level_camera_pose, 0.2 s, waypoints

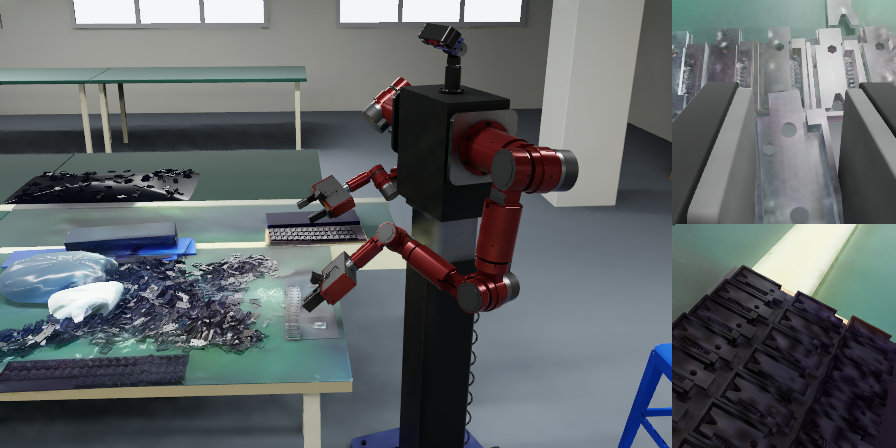R -97 761 2205, -85 41 -33, -46 -28 84, 78. L -68 811 1624, -72 69 0, 1 1 100, 18. Camera 855, 0 34 94, 100 0 0
R476690801415541467454472584078 L483703656428569500501501600018

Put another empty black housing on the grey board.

L487703656429571502503500600015
